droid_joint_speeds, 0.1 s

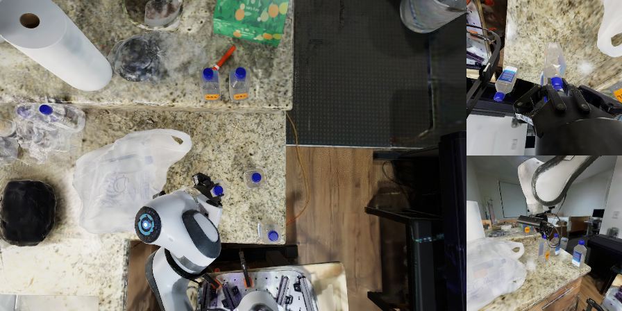R joints 14 -14 9 -139 -26 122 109, 446 102 191, 14 -38 -92, 95 32 1, 31. Camera 449 68 1091, 11 -3 -99, -9 -100 2

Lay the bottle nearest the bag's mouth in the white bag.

[-0.01, 0.37, -0.49, 0.49, 1.08, -0.03, -0.96, 1.00]
